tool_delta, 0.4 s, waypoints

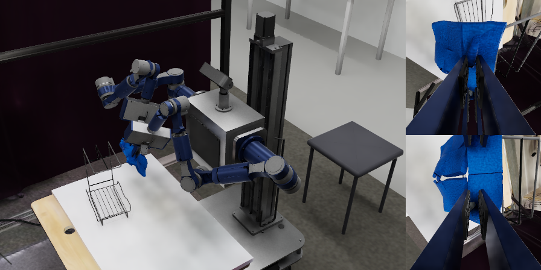R -279 1103 1563, -31 90 -29, -89 -38 -23, 9. L -260 1102 1489, -45 84 30, -89 -39 -23, 8. Base. Head 0 48. Camera 1402, 0 56 83, 100 0 0

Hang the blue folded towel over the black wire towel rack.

R469539476493499499491 L458538495494499504492 B500500499 E500499
